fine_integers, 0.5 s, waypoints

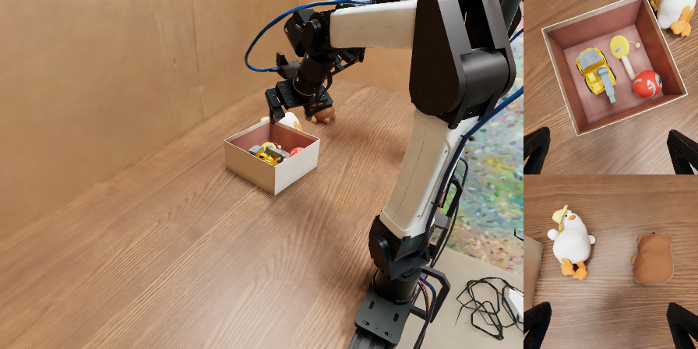R 360 -273 213, 51 -3 -86, -6 -100 0, 91. L 324 46 204, 43 -26 -87, -52 -85 -1, 91. Camera -2 675 541, 44 -68 -58, -84 -54 0
36002,-27312,21271,30138,-961,8265,9114,32449,4587,20442,28014,-7932,7513,9127

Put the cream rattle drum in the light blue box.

35998,-27321,21263,30134,-964,8254,9188,32269,4497,21141,27786,-8116,7612,9234
